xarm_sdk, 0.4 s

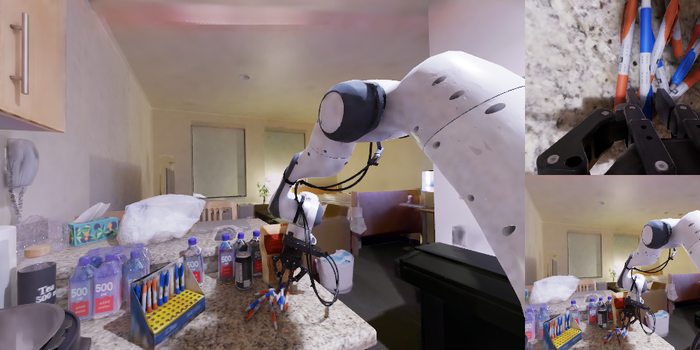R 563 -218 26, 10 40 -91, 73 59 34, 23. Camera 113 326 417, 70 -71 1, -71 -70 -2
arm.set_servo_cartesian([563.4, -218.2, 25.6, 159.6, -13.2, 133.8])
arm.set_gripper_position(231)

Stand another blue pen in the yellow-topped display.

arm.set_servo_cartesian([562.4, -216.8, 24.8, 159.5, -13.0, 133.8])
arm.set_gripper_position(227)
